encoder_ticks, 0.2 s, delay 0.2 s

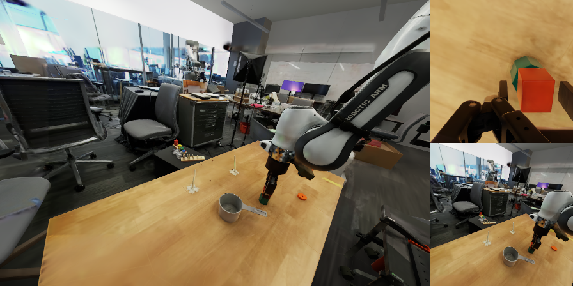R joints 11 36 -1 -125 1 161 -17, 536 98 58, 0 0 -100, -44 90 0, 56. Camera 385 557 452, 66 -61 -44, -63 -77 12
2172,2461,2039,628,2057,3884,1854,56

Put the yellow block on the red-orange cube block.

2141,2375,2025,602,2033,3806,1802,62
